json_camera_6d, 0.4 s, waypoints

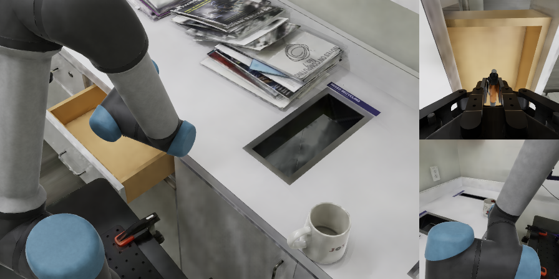R -217 -28 1378, -24 42 87, -73 51 -45, 15. Camera 1020, 0 -67 -74
{"arm": {"position": [-0.217, -0.028, 1.378], "rotation": [0.636, 0.750, -0.180, -0.732, 0.513, -0.450], "gripper": 0.015}}

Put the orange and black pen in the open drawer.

{"arm": {"position": [-0.263, -0.019, 1.421], "rotation": [0.633, 0.754, -0.176, -0.732, 0.508, -0.454], "gripper": 0.000}}
